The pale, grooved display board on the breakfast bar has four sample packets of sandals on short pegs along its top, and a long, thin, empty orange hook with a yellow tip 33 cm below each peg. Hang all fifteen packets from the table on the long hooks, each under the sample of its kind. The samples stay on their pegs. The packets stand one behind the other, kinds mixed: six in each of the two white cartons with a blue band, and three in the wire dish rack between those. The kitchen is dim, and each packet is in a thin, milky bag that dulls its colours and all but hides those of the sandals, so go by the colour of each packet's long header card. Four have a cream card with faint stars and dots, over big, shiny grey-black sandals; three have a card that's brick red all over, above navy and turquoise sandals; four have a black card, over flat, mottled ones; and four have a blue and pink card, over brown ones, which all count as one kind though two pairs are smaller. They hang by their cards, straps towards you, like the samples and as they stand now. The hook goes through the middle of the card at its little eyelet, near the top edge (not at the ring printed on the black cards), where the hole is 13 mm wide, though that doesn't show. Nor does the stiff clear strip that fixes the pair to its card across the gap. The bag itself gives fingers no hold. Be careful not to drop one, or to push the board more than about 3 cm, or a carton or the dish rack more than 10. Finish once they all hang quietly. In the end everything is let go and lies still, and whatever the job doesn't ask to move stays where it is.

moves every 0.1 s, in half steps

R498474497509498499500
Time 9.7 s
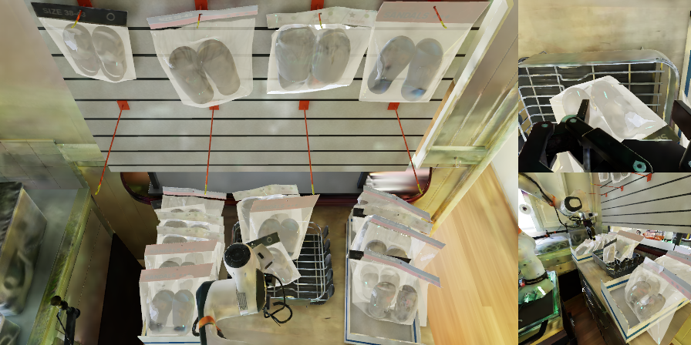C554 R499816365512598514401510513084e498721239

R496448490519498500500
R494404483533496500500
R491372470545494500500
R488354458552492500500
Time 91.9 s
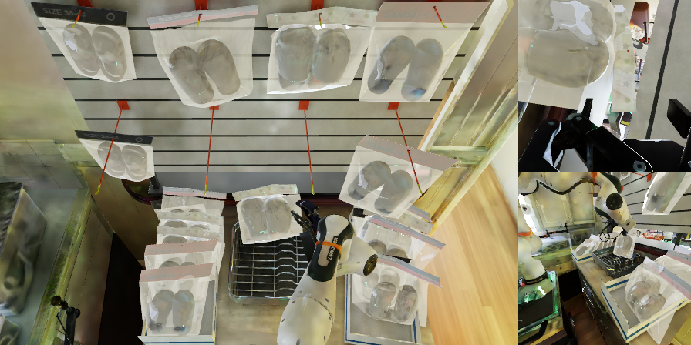C554 R538795425450541577476409533077e515725278

R515550569518512510500e549530552
R521522546512508504500e535520533
R522502531507506500500
R519492523505504497500
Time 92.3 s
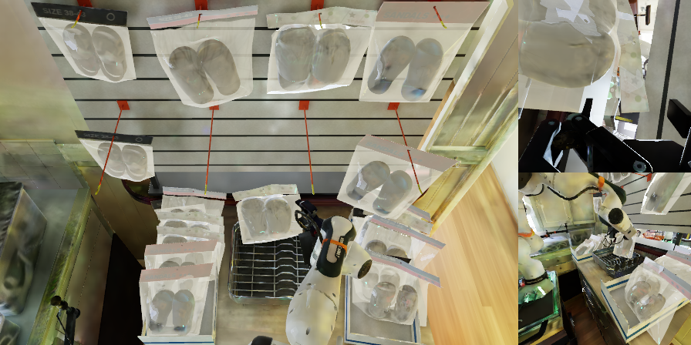C554 R538800430451535580481406529077e520728283

R514494519505504497500
R513498518503504498500
R514502515
R513502513
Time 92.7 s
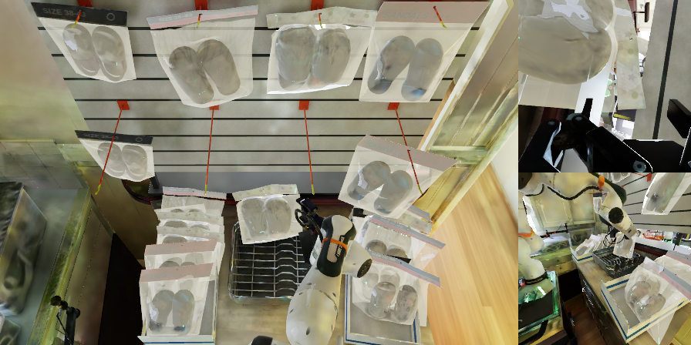C554 R539799431452534581480406528077e520728283

R509502511
R507502507
R502502503
hold
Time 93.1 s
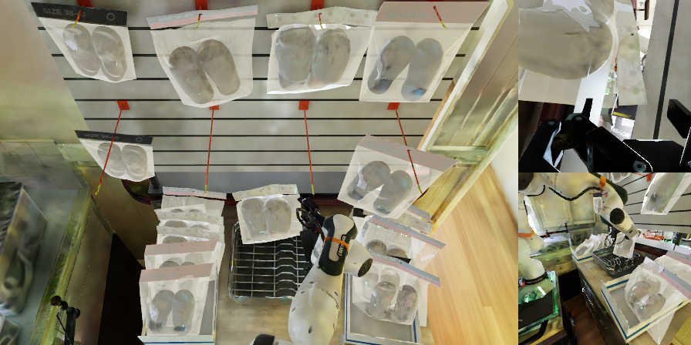C554 R540799432453534581480406528077e521728284

hold
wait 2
R492498517494502499494
R486496535490504499494
R473498559483506499500
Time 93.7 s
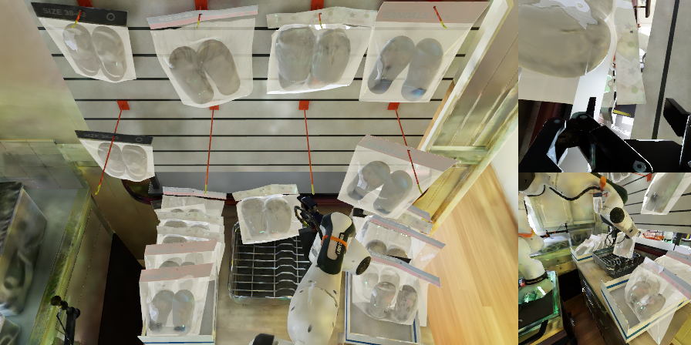C554 R539798435454535582480406529071e521729285

R465504576478506499500
R471506563482504502500
R474516561487502501500
R482526554489502502500
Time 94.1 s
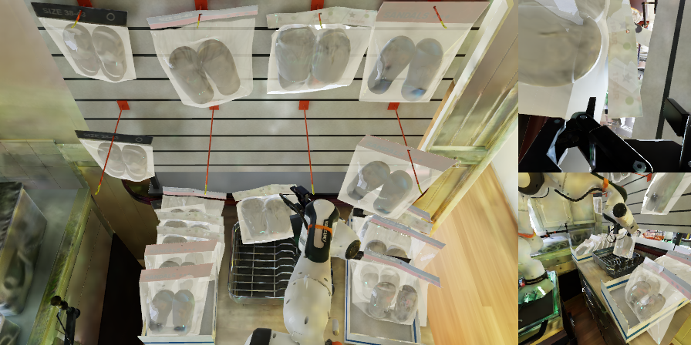C554 R534798444456540580480408535071e521731290

R487528543490502504500
R486526542492500503500
R485522536494500501500
R485520533494500501500
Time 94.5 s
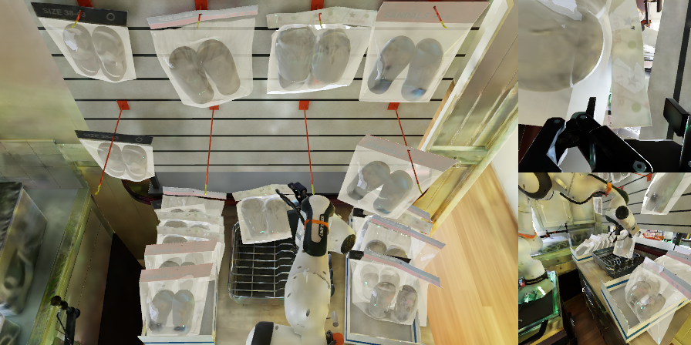C554 R532801449456541580480409536071e523734295

R485518528494500501500
R488514522494500501500
R489512521494500501500
R490512518493500500500
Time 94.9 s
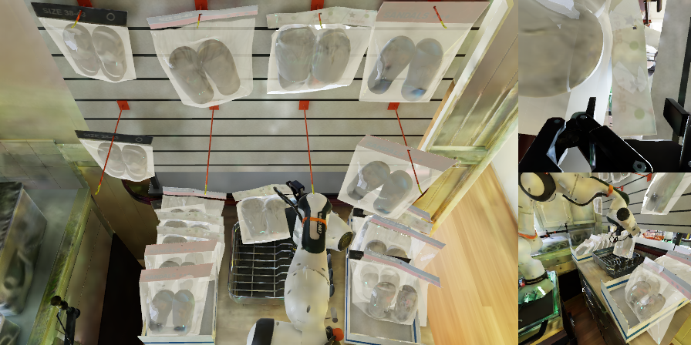C554 R531803452456540580481409536071e523736297

R488514519493500500500
R488514519493500500500
R490512514
R492510510
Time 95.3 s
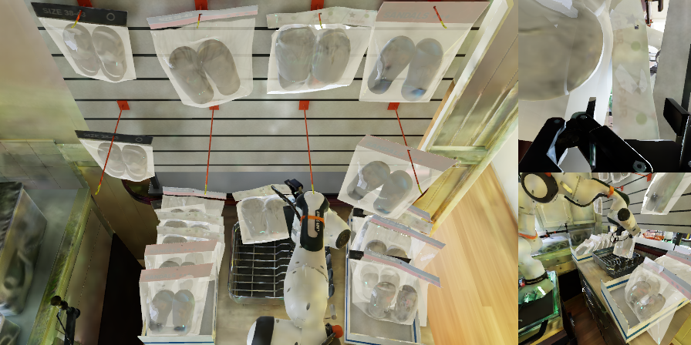C554 R530804454456541580481409536071e523737299

R494508506
R496506505
R497506502
R497506502
